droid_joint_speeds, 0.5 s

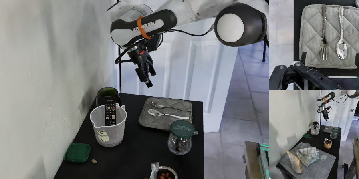R joints -35 46 6 -69 -18 92 -26, 515 -392 150, -46 -1 -89, 1 100 -1, 88. Camera 378 588 785, 18 -80 -57, -98 -21 0

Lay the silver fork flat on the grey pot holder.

[0.01, 0.00, -0.02, 0.00, 0.01, 0.00, -0.01, 0.00]
